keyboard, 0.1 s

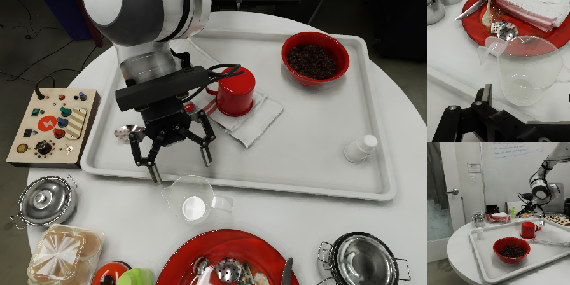R -54 473 174, 29 61 -74, -93 0 -37, 84. Camera 557, 0 89 45, 100 0 0

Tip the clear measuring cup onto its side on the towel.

> d2 f4 s5
